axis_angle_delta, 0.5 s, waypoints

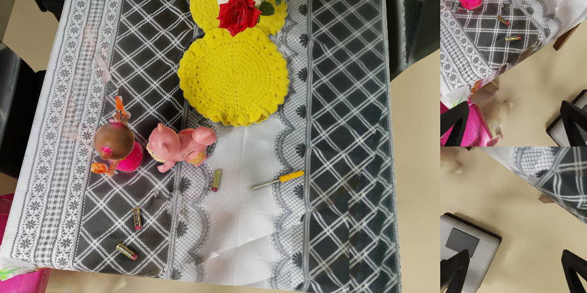R 469 -240 150, 31 15 -94, 43 -90 0, 89. L 532 271 236, 51 -43 -74, -68 -74 -4, 89. Base. Camera 691 -25 804, 28 -7 -96, -6 -100 5

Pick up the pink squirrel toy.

right rotation: 0.51 -0.86 0.03 0.1; gripper: 8.9
left position: 0.0 0.0 0.0
base: 2.3 -1.0 0.1
